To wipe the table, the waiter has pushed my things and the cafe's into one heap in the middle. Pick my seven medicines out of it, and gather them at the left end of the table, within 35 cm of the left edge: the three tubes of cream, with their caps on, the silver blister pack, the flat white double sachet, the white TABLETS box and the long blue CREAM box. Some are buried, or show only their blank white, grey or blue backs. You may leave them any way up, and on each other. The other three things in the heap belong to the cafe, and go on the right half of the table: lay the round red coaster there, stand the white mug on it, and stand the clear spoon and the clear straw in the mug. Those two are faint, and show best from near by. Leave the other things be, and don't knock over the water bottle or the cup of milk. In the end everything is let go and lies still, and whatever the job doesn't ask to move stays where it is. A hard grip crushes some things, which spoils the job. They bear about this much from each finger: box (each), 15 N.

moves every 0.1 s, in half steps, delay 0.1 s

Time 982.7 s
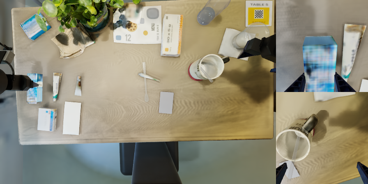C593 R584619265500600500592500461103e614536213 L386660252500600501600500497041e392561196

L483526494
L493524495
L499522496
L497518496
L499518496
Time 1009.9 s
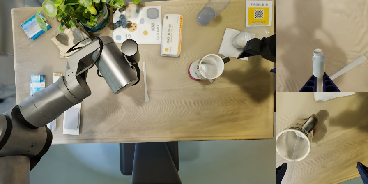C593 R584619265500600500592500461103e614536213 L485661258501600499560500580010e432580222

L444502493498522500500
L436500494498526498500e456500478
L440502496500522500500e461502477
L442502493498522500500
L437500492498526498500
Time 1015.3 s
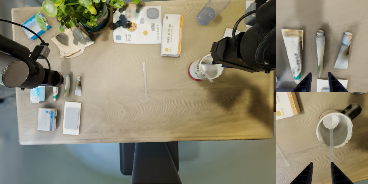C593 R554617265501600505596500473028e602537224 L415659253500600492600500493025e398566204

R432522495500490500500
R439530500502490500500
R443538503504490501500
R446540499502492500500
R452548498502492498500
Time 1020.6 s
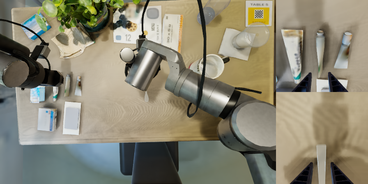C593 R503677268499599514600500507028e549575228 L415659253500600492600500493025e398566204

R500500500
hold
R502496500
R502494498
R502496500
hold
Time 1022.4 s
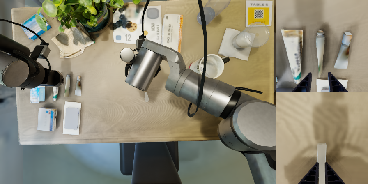C593 R503677268499599514600500507011e550575228 L415659253500600492600500493025e398566204

R500500500500500500495
R500492500500500500504
R500482500
R500468502
R498458502
R498450500
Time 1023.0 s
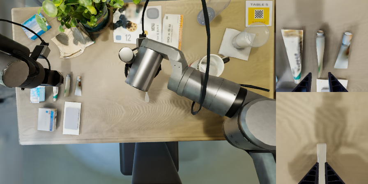C593 R504672268499599514600500507011e552573230 L415659253500600492600500493025e398566204

R498446500
R498468500
R496490499
hold
hold
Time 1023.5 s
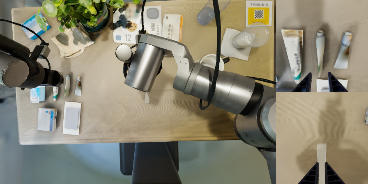C593 R503664268499599514600500507011e556567232 L415659253500600492600500493025e398566204

hold
R509478505510496501500
R519456512522492501500
R524438515530488504500
R523430511531484506500
R526426513534484504500
R523426511533484506500
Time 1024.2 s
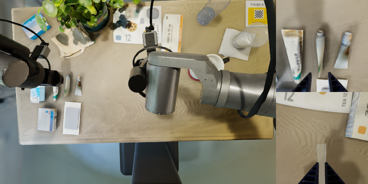C593 R509650273495593537599500514011e571560234 L415659253500600492600500493025e398566204

R525428511533484506500e570478489
R528428514533486506500e571486483
R527430510531488510500
R529430510531486510500
R531432508531486510500
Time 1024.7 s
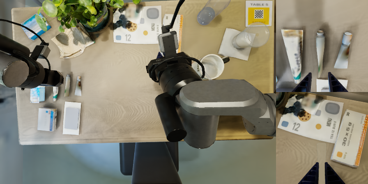C593 R517630278483575563596500527011e589553230 L415659253500600492600500493025e398566204

R536436505531486510500
R540440501529486512500
R544442500529488512500
R555446495529488512500e587498420
R562452490528488514500e587494404
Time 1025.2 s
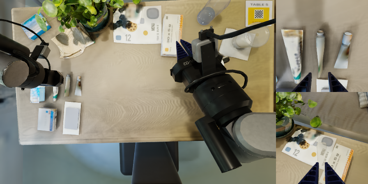C593 R527611281467550580592500538011e609548218 L415659253500600492600500493025e398566204

R568464487525490513500
R567478482519492509500
R565484484517494508500
R563490480513494508500
R567498480511494506500
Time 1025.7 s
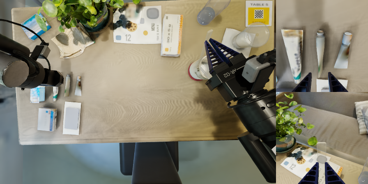C593 R543601278455527585589501547011e625544196 L415659253500600492600500493025e398566204

R561500484510496503500
R552504487508498503500
R540502489508498503500
R536504490504498501500
R529502494504498501500
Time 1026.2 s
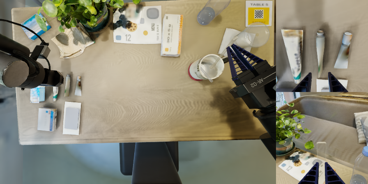C593 R555599274450517585586501550011e629538185 L415659253500600492600500493025e398566204

R525504495
R521504495502500500500
R519502494
R519504494502500500500
R517502496
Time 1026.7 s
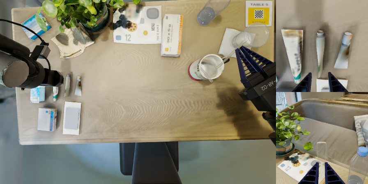C593 R560599273449514585586500552011e630536182 L415659253500600492600500493025e398566204

R517504496502500500500
R510504497
R508506499
R502504498
R502504498
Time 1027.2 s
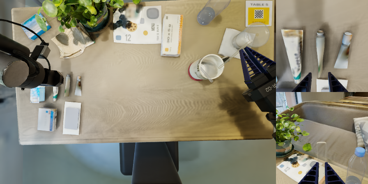C593 R562599272449512585586500552011e630536182 L415659253500600492600500493025e398566204

R502504498
R502504498
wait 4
R502524500
R502548500
R500568500
R500570500
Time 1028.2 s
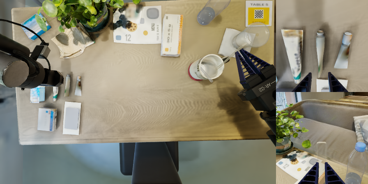C593 R562605272449512585586500552011e630541183 L415659253500600492600500493025e398566204

R502546500
R502546500
R500560502
R500554498
R502544500
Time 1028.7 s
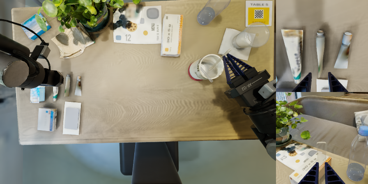C593 R562620272449512585585500552011e628553187 L415659253500600492600500493025e398566204

R500542500
R500542498
R500530500
R498524500
R498520500
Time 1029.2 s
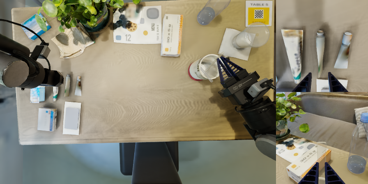C593 R563629272449512585586499552011e626561188 L415659253500600492600500493025e398566204

R500518500
R500516500
R500510500e499512492
R498510500e499512492
R499510504
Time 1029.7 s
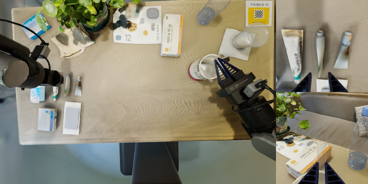C593 R563633272449513585586499552011e625564188 L415659253500600492600500493025e398566204

R498512502
R498508502500500500524
R498502500498500502524
R498500500498500502515
hold
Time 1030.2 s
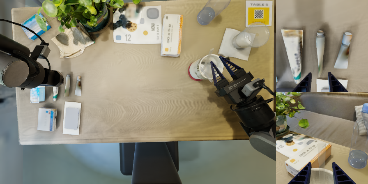C593 R563635272449513585586500552033e625565188 L415659253500600492600500493025e398566204

hold
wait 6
R512474481
R523448463
R526440453502500500500
R523442450
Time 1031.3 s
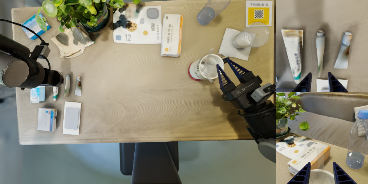C593 R566628267449512585586500552034e627559185 L415659253500600492600500493025e398566204

R514468470
R503494490
hold
hold
hold
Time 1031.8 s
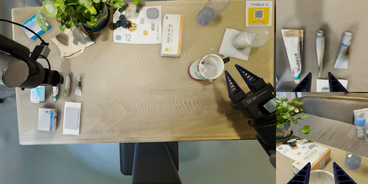C593 R568622263449512585586500552034e630552182 L415659253500600492600500493025e398566204

hold
hold
hold
hold
hold
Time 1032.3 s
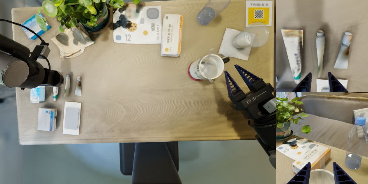C593 R568622263449512585586500552034e630552182 L415659253500600492600500493025e398566204

hold
hold
hold
hold
hold
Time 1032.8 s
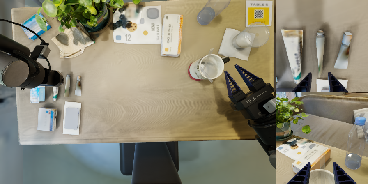C593 R568622263449512585586500552034e630552182 L415659253500600492600500493025e398566204

done
